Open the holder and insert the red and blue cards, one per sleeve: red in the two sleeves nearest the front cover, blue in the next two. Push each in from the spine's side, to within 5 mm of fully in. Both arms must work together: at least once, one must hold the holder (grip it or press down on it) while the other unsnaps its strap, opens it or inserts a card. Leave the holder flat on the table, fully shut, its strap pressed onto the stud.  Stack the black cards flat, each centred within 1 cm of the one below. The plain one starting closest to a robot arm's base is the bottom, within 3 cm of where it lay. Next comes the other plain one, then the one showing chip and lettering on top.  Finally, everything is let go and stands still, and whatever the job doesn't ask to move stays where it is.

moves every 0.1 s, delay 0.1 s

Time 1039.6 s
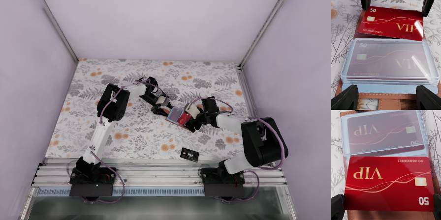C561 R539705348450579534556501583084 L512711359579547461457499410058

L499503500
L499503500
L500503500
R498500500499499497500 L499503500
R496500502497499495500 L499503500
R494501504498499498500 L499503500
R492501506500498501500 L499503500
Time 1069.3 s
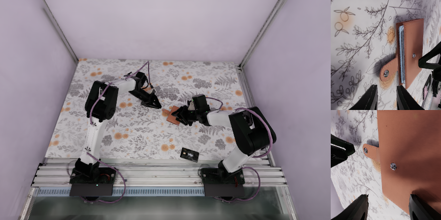C561 R522704352431565532558576470040 L501704366577556471548418468020

R502506503504500502492 L500496500
R503508503503500501492 L500497501
R504510501503500501492 L500498502
R504508501502500500492 L500498502
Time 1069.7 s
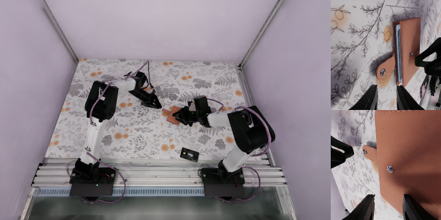C561 R523706352429562533556578472028 L501703365578556470547417469020

R503510501502500499492 L500498502
R502512501502500499492 L500498502
R502512502502500499492 L500498501
R502511501501500498492 L500498501
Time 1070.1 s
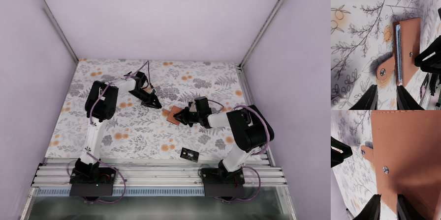C561 R523707352428561533554580473016 L501703365578556470547417469020

R502510501500500498494 L500498501
R503508500500500497495 L500498501
R503508501501501497495
R502507500501500497495
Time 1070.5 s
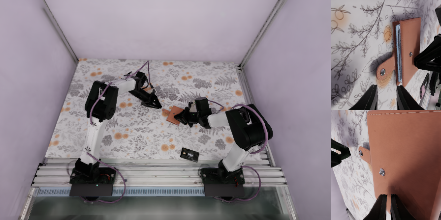C561 R524708352428560533554580473005 L501703365578556470547417469020

R502505501
R502504501
R502504501
R502503501
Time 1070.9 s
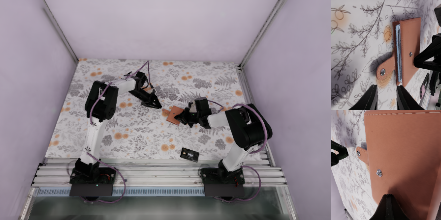C561 R524708352428561533555579474000 L501703365578556470547417469020

R502503501
R502503501
R502503501
R502503501
R502503501
R502503501
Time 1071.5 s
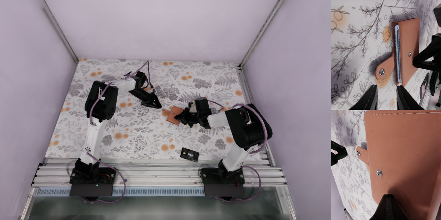C561 R524708352428561533555579474000 L501703366578556471547418469020

R502503501
R502503501
R502503501
R502503501 L499507502
R502503501 L499514503
R502503501 L500516503
R502503501 L500519501
R502503501 L501522500
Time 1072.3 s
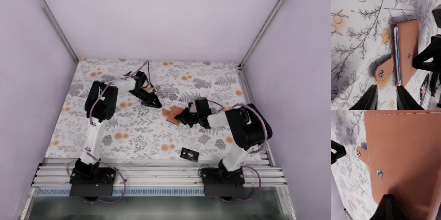C561 R524708352428561533555579474000 L501702366578556472547418468020

R502503501 L501525498
R502503501 L500525497
R502503501 L499525495497501501500
R502503501 L503525491496501502500
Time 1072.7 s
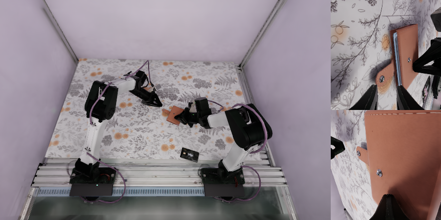C561 R524708352428561533555579474000 L502702368579555474546418465020

R502503501 L508525488495501502500
R502503501 L513525486495500502500
R502503501 L515525484495500502500
R502503501 L513520484495500503500
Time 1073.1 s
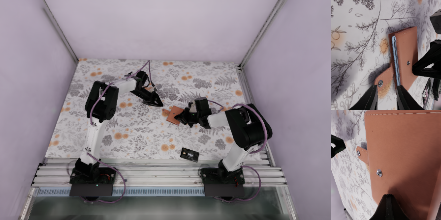C561 R524708352428561533555580474000 L504703367579555474545418465020

R502503501 L509512488496500502500
R502503501 L505505492497500502500
R502503501 L503501494497500502500
R502503501 L505497493498500502500
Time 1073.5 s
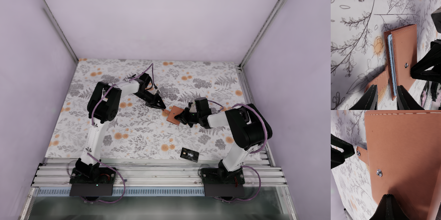C561 R524708352428561533555580474000 L507704365579555472546418467020

R502503501 L507493492
R502503501 L509489491
R502503501 L509487492
R502503501 L506493493
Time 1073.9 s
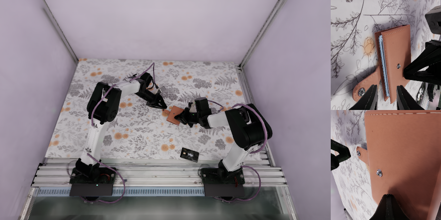C561 R524708352428561533555580474000 L509701364579555472546417467020

R502503501 L503499495
R502503501 L501503496498500502500
R502503501 L500505496498500503500
R502503501 L500505497
